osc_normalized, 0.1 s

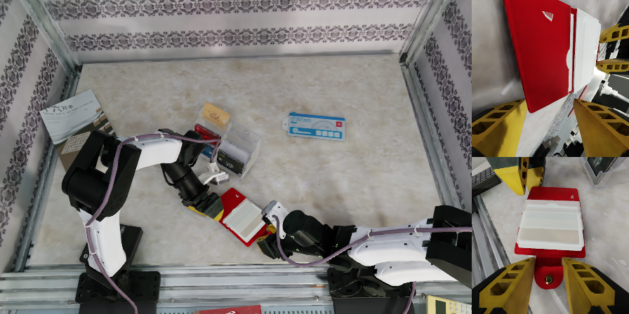R 119 -61 28, 34 65 -68, 76 -62 -21, 37. L 178 83 32, -50 -46 -74, -47 -57 67, 61. Camera -159 -12 942, 49 2 -87, -1 -100 -4

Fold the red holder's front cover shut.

[0.000, 0.000, 0.000, 0.000, 0.000, 0.000, 0.43, 0.003, -0.006, 0.041, -0.004, -0.004, -0.001, -0.30]
